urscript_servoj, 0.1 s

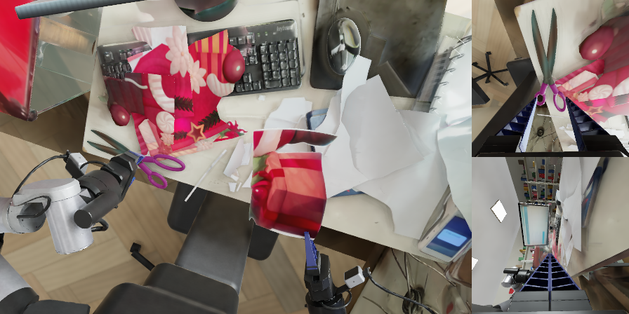R joints 32 -66 43 -110 -35 -55 -17, 193 -204 89, 86 50 -5, -1 -9 -100, 2. L joints -16 67 -20 -143 70 97 -54, 194 228 64, -5 -5 -100, 99 -14 -4, 61. Camera 673 0 950, -38 1 -92, 31 -94 -14
servoj([0.5564, -1.1547, 0.7450, -1.9251, -0.6117, -0.9622, -0.3026]) # right
rq_move(250) # right
servoj([-0.2728, 1.1660, -0.3492, -2.4890, 1.2245, 1.6935, -0.9380]) # left
rq_move(104) # left

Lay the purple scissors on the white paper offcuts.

rq_move(255) # right
servoj([-0.2789, 1.1710, -0.3611, -2.4926, 1.2264, 1.6889, -0.9473]) # left
rq_move(106) # left
